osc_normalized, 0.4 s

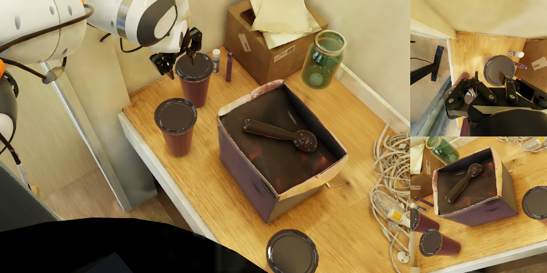R 539 443 179, 7 3 -100, 91 40 8, 60. Camera 428 -200 958, 13 48 -87, 96 -27 0

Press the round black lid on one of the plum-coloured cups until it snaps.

[0.011, 0.006, -0.057, 0.000, 0.000, 0.000, -0.38]
